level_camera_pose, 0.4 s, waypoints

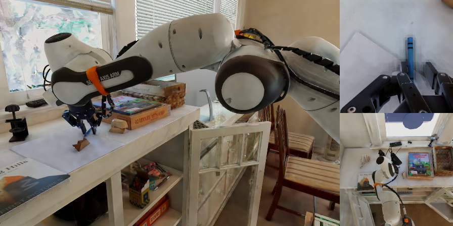R -289 288 743, 0 91 42, 100 -1 2, 32. Camera 303, 0 29 96, 100 0 0
R428572436500591542600499502032

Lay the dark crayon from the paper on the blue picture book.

R425573437499591542600500503032
